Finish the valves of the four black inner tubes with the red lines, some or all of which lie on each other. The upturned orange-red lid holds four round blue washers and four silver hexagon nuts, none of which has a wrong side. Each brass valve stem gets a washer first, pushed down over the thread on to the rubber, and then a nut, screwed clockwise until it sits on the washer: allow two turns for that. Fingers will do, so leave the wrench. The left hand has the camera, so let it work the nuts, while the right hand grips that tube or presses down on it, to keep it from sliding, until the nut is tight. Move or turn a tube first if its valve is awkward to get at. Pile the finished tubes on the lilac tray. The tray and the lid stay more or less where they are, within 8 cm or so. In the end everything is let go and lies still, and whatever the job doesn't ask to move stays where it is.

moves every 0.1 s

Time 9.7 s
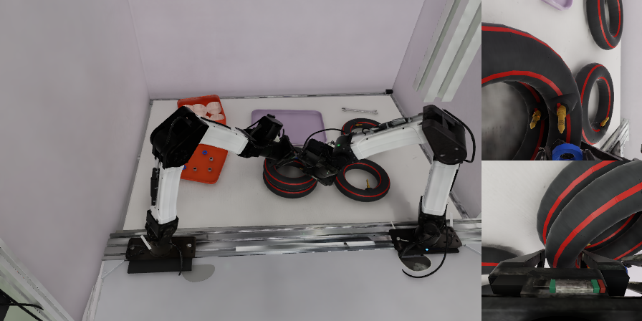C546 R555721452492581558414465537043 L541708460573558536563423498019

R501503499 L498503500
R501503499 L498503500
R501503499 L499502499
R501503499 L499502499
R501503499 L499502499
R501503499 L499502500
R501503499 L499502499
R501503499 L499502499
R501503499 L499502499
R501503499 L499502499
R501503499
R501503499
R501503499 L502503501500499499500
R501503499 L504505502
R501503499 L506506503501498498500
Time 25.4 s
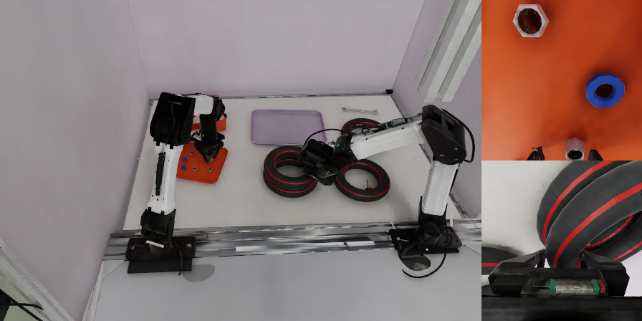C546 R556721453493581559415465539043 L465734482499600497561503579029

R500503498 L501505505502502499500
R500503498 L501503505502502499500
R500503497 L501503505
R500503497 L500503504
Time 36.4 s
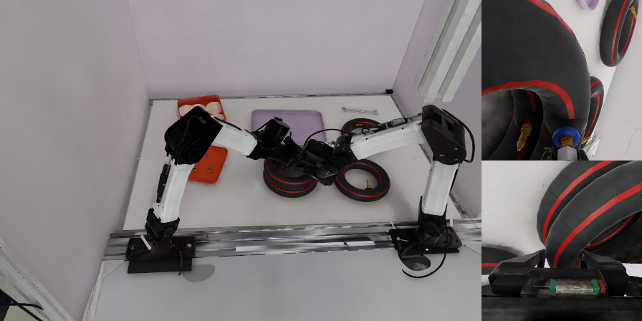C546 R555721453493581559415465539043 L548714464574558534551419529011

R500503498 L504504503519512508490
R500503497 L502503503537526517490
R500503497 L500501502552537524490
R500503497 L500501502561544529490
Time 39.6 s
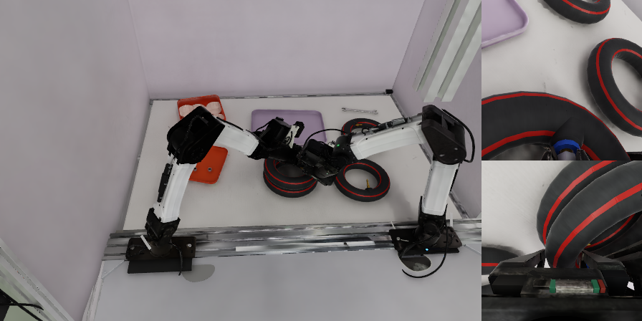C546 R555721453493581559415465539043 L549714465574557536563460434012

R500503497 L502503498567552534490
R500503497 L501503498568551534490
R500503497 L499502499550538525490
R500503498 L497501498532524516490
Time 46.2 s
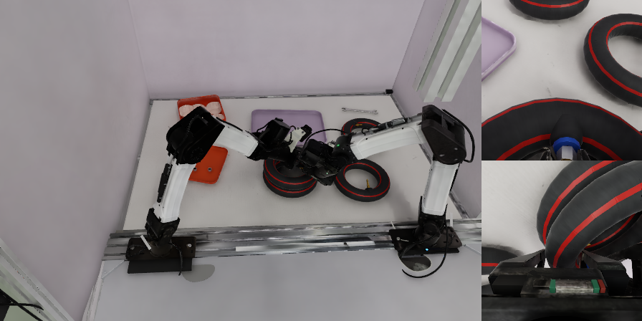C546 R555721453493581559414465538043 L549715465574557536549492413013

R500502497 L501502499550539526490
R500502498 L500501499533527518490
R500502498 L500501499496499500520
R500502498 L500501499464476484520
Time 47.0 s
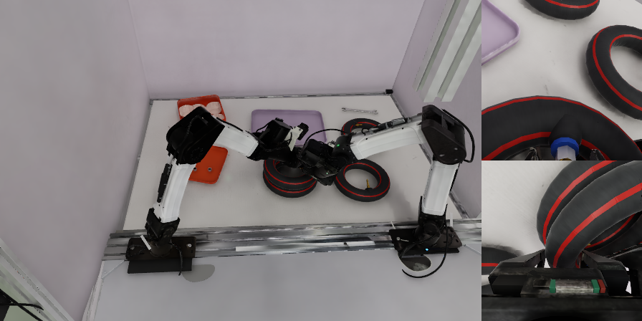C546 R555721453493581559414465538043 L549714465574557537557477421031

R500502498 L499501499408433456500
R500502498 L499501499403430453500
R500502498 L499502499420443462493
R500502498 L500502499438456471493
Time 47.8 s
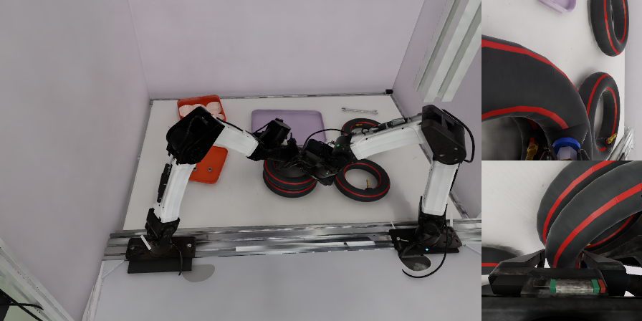C546 R555721453493581559414465538043 L548715465573557537564424490013

R500502498 L502501498560547530495
R500502498 L500500500500500500495
R500502498 L500500500500500500490
R500502498 L500500500492494496490
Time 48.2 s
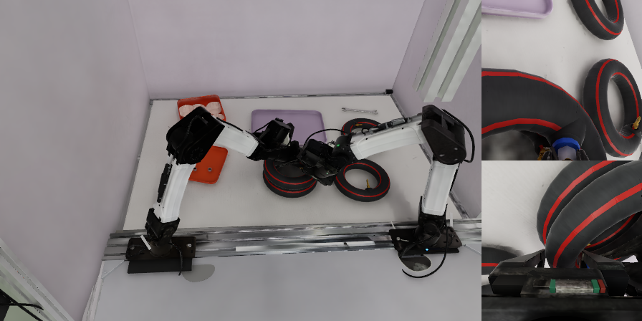C546 R555721453493581559414465538043 L549715465573557537568435466011

R500502498
R500502498
R500502498 L500500499499500500517
R500502497 L500500499499500500517
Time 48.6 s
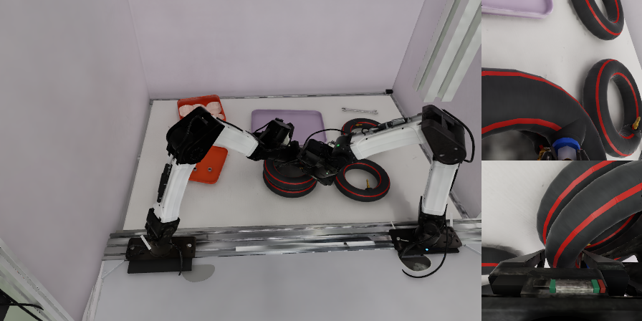C546 R555721453493581559414465538043 L549715465573557537568435466019

R500502497 L500500499499500500516
R500502497
R500502498
R500502498
R500502498
R500502498 L496497498499500501500
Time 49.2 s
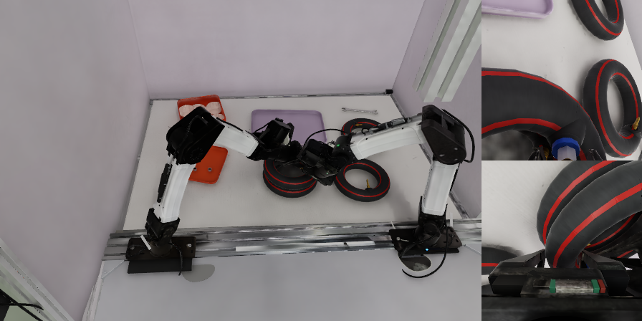C546 R555721453493581559414465538043 L548714465573557537568435466027

R500502498 L492493495498500503500
R500496498 L480482490496499507500
R500490498 L469473486494499510500
R500477499 L456461493489493512500
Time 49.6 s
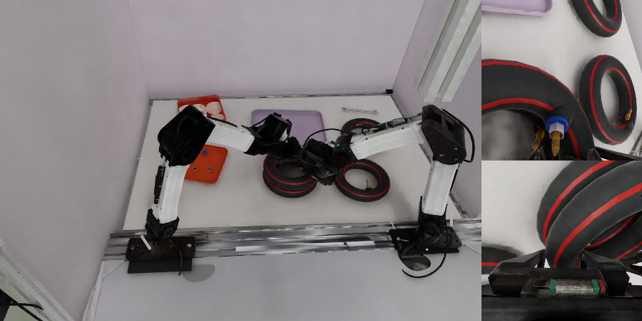C546 R555721453493581558414466538043 L544707462571561535570436468027

R500464499500500500490 L447454501485487514500
R499456501 L435463517481480514506
R499451503503501503490 L423475527478474515506
R498454505504502505490 L412498529475472516500
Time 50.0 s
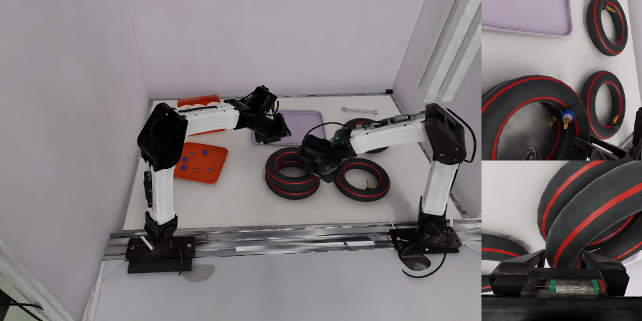C546 R557718451498584554411474538043 L531691466562568538577438485033

R495455507506502508490 L408513528473472516500
R493458508507502509490 L409517526474473515500
R491460509508502511490 L412514525475473513500
R490461510508502511490 L415511525475474512500
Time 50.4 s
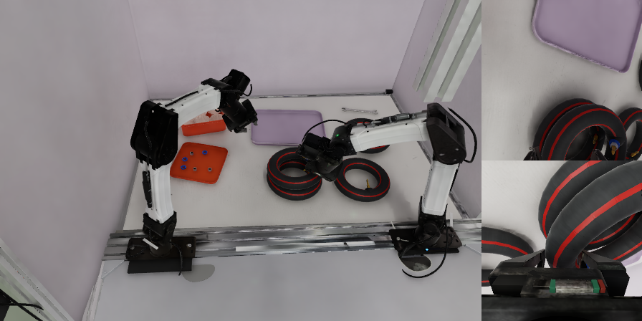C546 R558716450501586552410478538043 L499690479539584538583449525033

R489461510508502512490 L417514525475475512500
R489461510508502512490 L420527523472474513500
R489461510508502512490 L422538519471474513500
R489463510508502512490 L436558512470473512500
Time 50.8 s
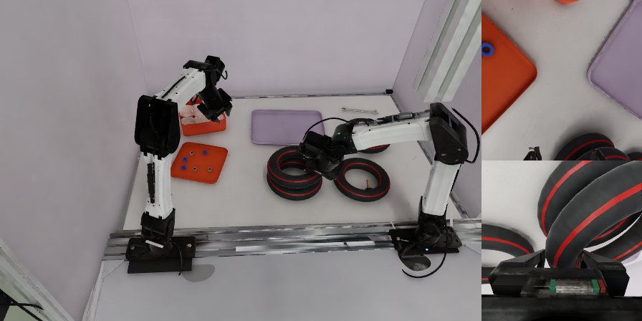C546 R558713450499585553411475538043 L476692490523593530575464555033

R489469510508502511490 L447574506471473512500
R493480508506502507490 L461583501473474511500
R496493507505502503490 L470584501476475510500
R497500505503502501490 L475575500479478509500
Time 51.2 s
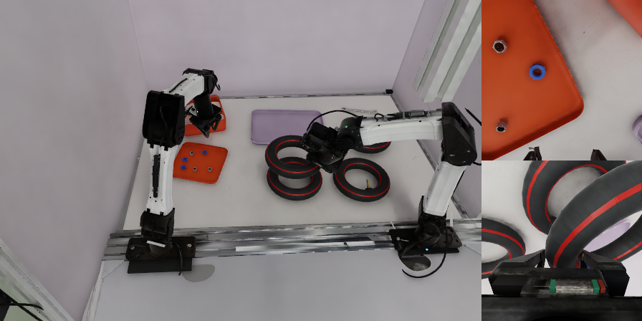C546 R556706452493582557413467537043 L465712493509599512561485577033

R498502504 L477567499482480509500
R498503503 L481551499487484507500
R499504501 L485537499490488506500
R499505500 L489523499493492504500
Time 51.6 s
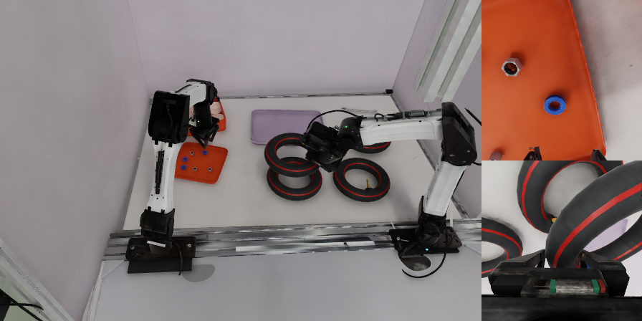C546 R555705453492581559414465537043 L462725493504600503551495586033

R500505500 L490517498494495503500
R500505499 L491515498495496503500
R501505499 L491514498495497503500
R501504499 L492514497495498503500
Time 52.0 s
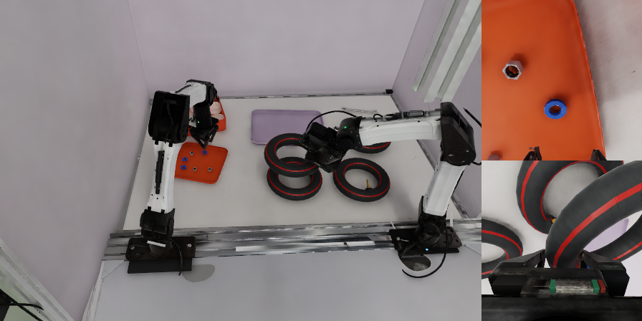C546 R555706453493581558414465538043 L462725494503600503549496587033

R501503499 L492513497495498503500
L493512497495499502500
L495508497496499502500
L497502497
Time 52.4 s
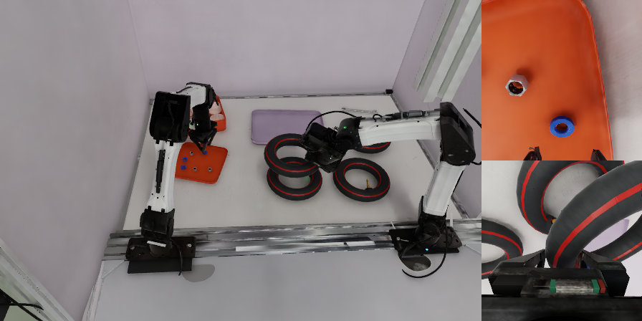C546 R555706453493581558414466538043 L460729493501600500547500588033

L500498497
L501497498
L501498499
L501498500
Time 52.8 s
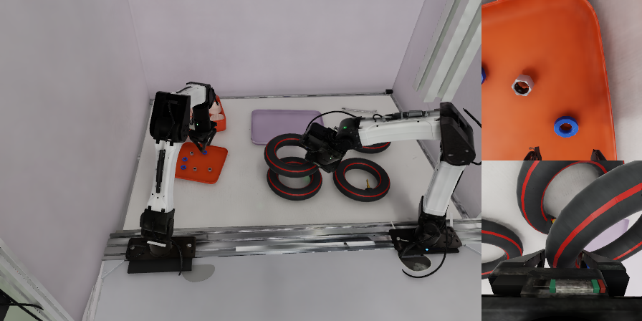C546 R555706453493581558414466538043 L459729493500600498547501588033

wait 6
R502502508
R503503516
R504506539
R505507559500498500490
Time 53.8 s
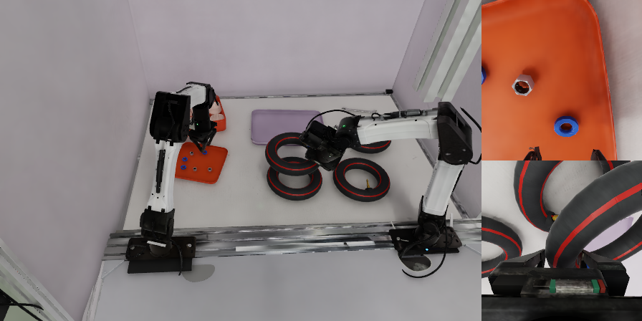C546 R557708458496581558414467539043 L459729493500600498547501588033

R504508574500496501490
R499504580500494503490
R491498582501491505490
R487494584502490507490
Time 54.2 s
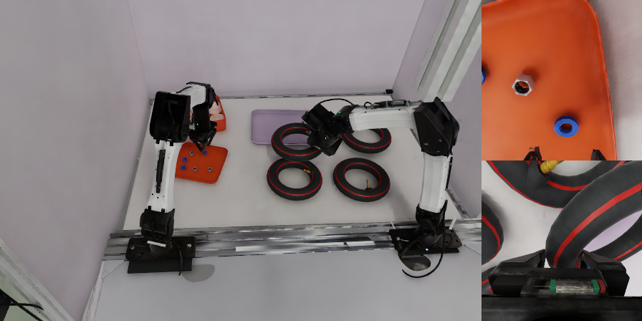C546 R563714479501583556414472543043 L459729493500600498547501588033

R487494584502490507490
R489496583502490506490
R490497583502490505490
R491497582502490505490
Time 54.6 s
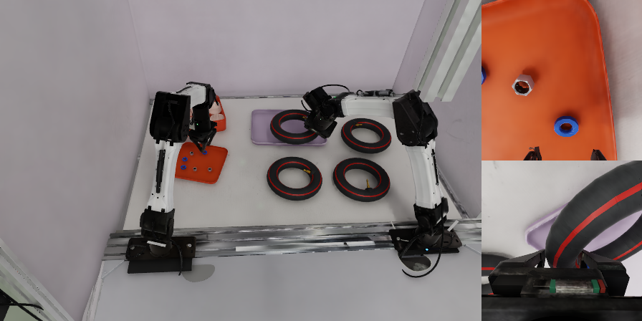C546 R564718508498583556414470542043 L459729493500600498547501588033

R491504565502490505490
R493511547501491505490
R493516522500491504490
R488514512501492505490
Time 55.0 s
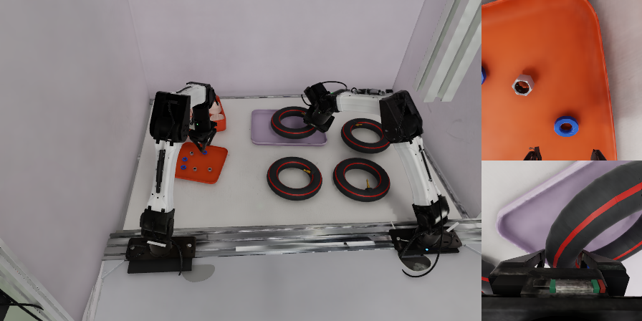C546 R566726521498584554413472540043 L459729493500600498547501588033

R484504509503493506490
R485497509505494507490
R487495507504495506490
R489496505503495506490
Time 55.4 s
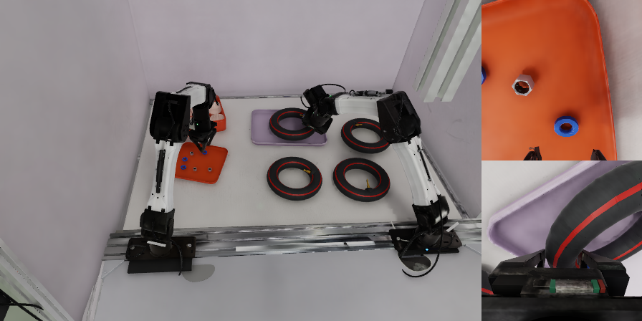C546 R565728522496583556412470538043 L459729493500600498547501588033

R489495504502495505490
R489494504502495505490
R490494504502495505490
R490494504502495505490
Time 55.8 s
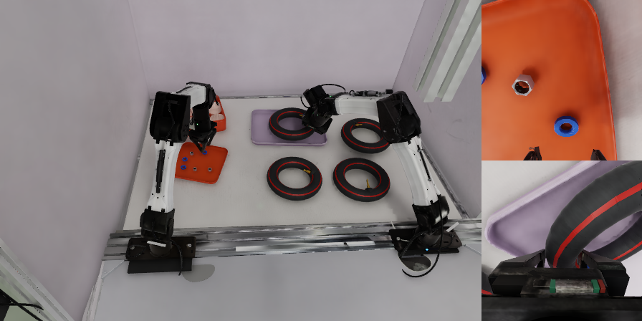C546 R564728522494583556412469537043 L459729493500600498547501588033

R491494504502496505490
R494495503501497503490
R497495502
R499496502
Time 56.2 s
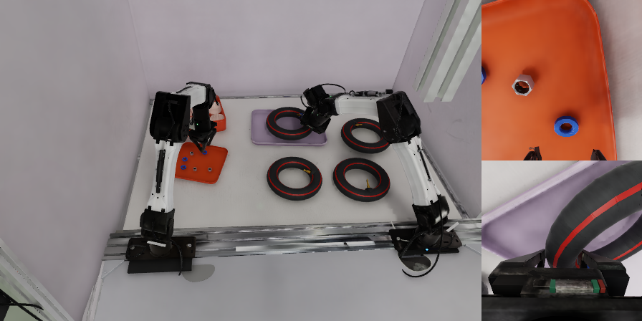C546 R562727523490582556412466534043 L459729493500600498547501588033

R501496502
R501496502
R501496502
R501496502
R501496502
R501496502
R501496501
R500496501
R500496501
R500496501
R500497501
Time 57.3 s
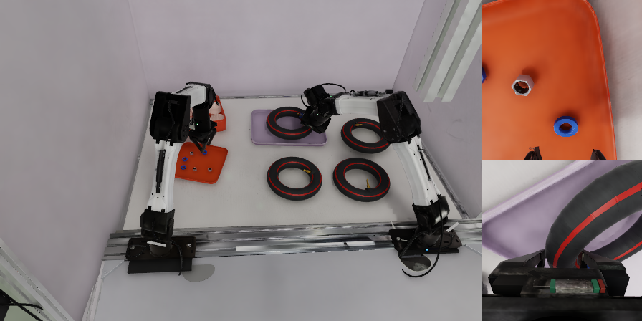C546 R562727523490582556412466533043 L459729493500600498547501588033

R500498500
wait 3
R500502502
R500505504
R500510505
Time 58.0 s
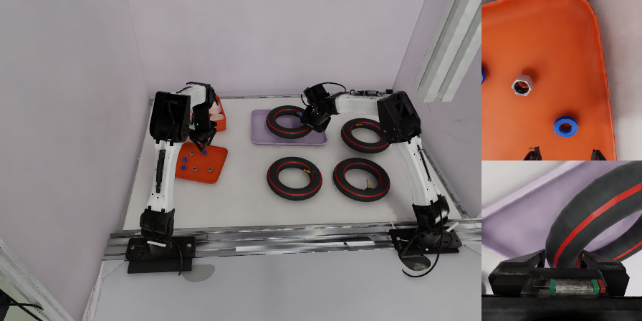C546 R562726523489582557412466533043 L459729493500600499547501588033

R500517505
R501522503
R501525502
R501522502
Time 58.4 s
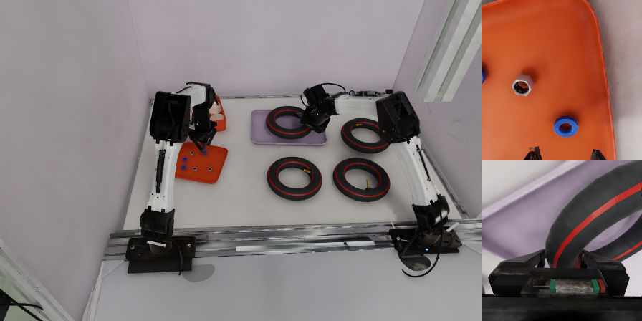C546 R562728524490582557412466533043 L459729493500600499547501588033

R500519502
R501518502500500500522
R502518501499500500522
R502520499498500499518
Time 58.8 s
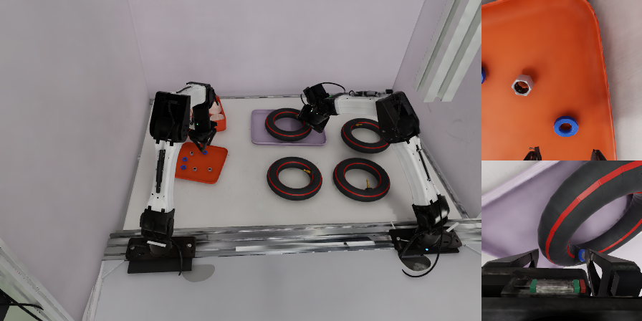C546 R561726527487579560413462532063 L459729493500600499547501588033

R505524494496500497500
R506526492494500497500
R506526491494500496500
R506526491494500496500
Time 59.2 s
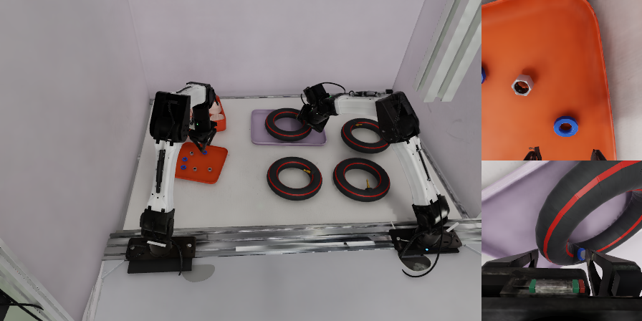C546 R561727527487579560413462532064 L459729493500600499547501588033

R506518491494500497500
R504506493496500497500
R503482496
R501465497
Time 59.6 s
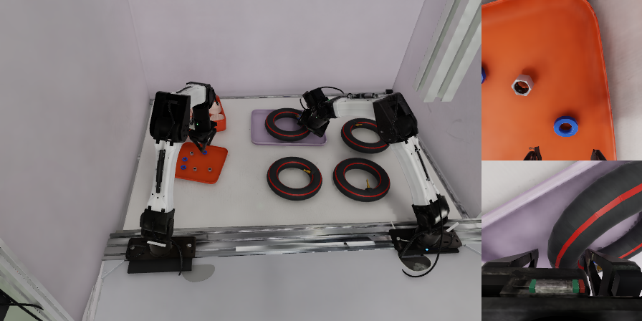C546 R562731525490582556412466534064 L459729493500600499547501588033

R498450490501493498500
R495437483504487497500
R493439468506477495500
R489440457508470493500
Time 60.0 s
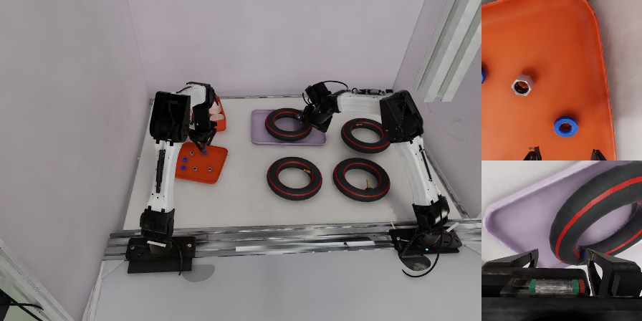C546 R563725522490583555409470529064 L459729493500600499547501588033

R486452450510465493500
R477461450512462493500
R474470450513460494500
R474472452515460495500
